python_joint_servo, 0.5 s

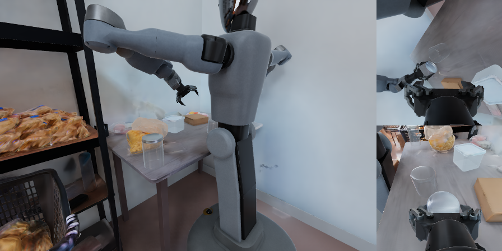R joints -43 -7 -27 100 45 20 -49, 293 -323 69, 13 71 -70, 98 -18 0, 93. L joints 133 34 -95 -126 45 -31 8, 323 -47 235, 2 -76 -65, 60 53 -60, 103. Camera -383 712 397, 67 -68 -30, -72 -70 0
right.servo_j([-0.757, -0.122, -0.467, 1.749, 0.785, 0.355, -0.852])
right.gripper.move(0.093)
left.servo_j([2.329, 0.589, -1.665, -2.199, 0.780, -0.537, 0.143])
left.gripper.move(0.103)

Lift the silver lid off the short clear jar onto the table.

right.servo_j([-0.770, -0.025, -0.470, 1.635, 0.733, 0.388, -0.874])
right.gripper.move(0.075)
